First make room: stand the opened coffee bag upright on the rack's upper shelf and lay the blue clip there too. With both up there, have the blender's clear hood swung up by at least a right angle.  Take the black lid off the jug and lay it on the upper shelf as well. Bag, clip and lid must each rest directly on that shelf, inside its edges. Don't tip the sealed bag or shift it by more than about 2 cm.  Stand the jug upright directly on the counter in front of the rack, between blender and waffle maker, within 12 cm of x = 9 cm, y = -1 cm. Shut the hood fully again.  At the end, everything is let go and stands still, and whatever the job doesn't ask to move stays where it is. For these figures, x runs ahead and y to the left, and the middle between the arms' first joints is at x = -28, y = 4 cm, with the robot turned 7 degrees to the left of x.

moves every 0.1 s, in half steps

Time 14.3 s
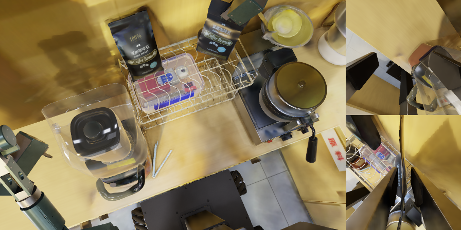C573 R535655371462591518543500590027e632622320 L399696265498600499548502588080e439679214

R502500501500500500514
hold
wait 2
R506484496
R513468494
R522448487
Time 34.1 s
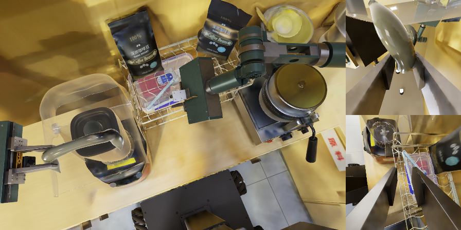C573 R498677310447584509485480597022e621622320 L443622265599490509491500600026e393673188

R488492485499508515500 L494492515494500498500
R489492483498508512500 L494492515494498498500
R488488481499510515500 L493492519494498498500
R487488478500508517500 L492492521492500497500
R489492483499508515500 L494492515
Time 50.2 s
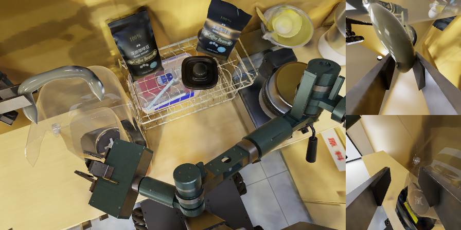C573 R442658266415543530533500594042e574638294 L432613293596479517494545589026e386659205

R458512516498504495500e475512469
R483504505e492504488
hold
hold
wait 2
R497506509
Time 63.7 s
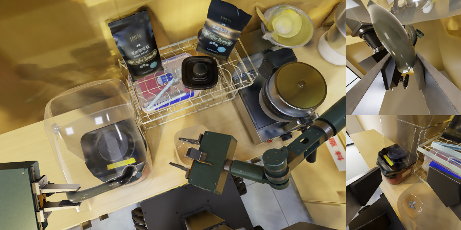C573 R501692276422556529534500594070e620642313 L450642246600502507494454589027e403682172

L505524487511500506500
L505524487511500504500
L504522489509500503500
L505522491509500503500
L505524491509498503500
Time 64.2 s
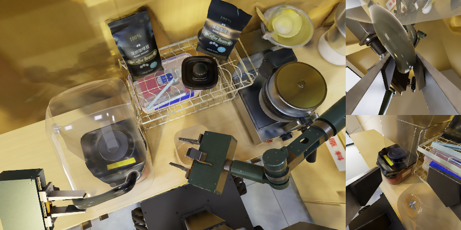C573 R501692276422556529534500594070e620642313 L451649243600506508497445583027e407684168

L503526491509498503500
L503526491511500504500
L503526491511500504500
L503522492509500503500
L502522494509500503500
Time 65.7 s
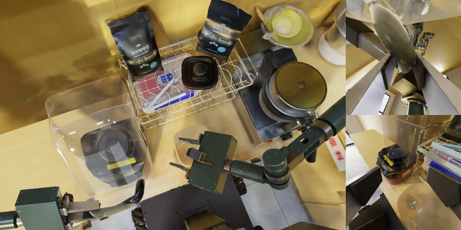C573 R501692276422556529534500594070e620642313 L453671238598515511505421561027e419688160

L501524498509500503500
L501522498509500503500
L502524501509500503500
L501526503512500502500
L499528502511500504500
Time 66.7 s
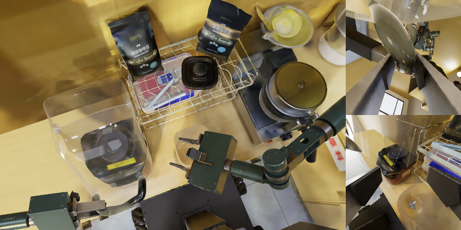C573 R501692276422556529534500594070e620642313 L453685238597520514512411543027e425690157

L500526504511498504500
L500526506512498502500
L499522504510500502500
L498522506509500503500
L497524508509500503500
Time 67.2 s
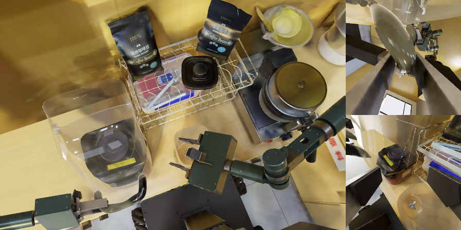C573 R501692276422556529534500594070e620642313 L452692240596522517515407533026e427690156

L497524508511500504500
L497524508511500504500
L499524508509500503500
L499522508509500503500
L497522509509500503500
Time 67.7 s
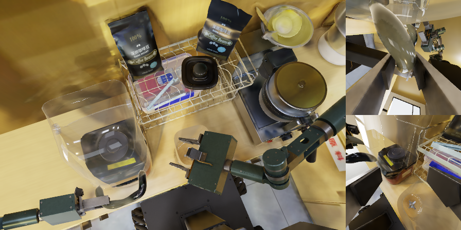C573 R501692276422556529534500594070e620642313 L452699242595524519519405523026e428690157

L496522511509500503500
L496522511511500504500e512504509
L496524511511498504500e514504509
L498522512511498504500
L497520509509500503500
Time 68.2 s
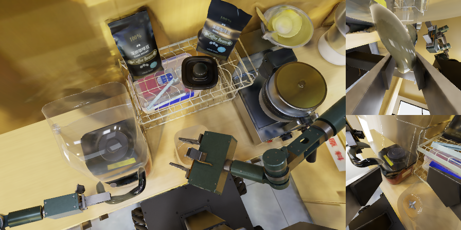C573 R501692276422556529534500594070e620642313 L451705245594525522523404513026e430691158

L496520511509500503500
L495520513509500503500
L497512508504500501530
L499502502500500500530
L500498500498500499510
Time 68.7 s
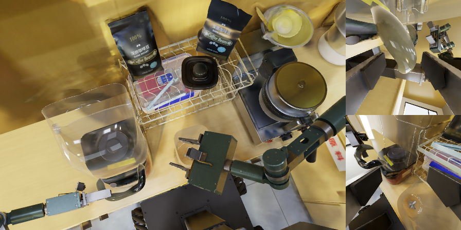C573 R501692276422556529534500594070e620642313 L450709247593526524526403506056e429691159

hold
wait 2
L491494497
L481488493
L479488494
L465474491500500500514
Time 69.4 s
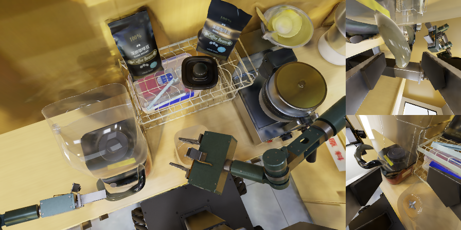C573 R501692276422556529534500594070e620642313 L446706246594526524525403506062e427690159

L451458488500500500514
L449452488
L453446489
L466458494
L476472495
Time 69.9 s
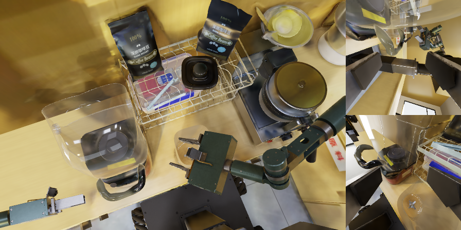C573 R501692276422556529534500594070e620642313 L435695243593526524525403506070e419688160

L488486498
L496496500
hold
hold
hold
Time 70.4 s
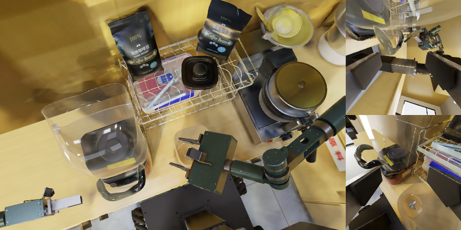C573 R501692276422556529534500594070e620642313 L433693243593526524525403506070e418688160

hold
hold
hold
hold
hold
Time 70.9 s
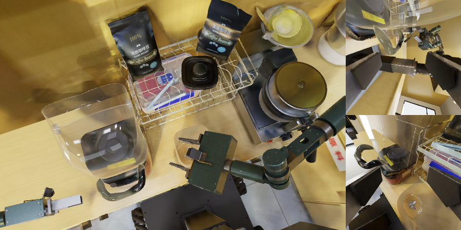C573 R501692276422556529534500594070e620642313 L433693243593526524525403506070e418688160

hold
hold
hold
hold
hold
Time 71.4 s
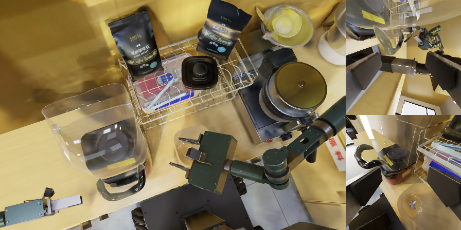C573 R501692276422556529534500594070e620642313 L433693243593526524525403506070e418688160

done
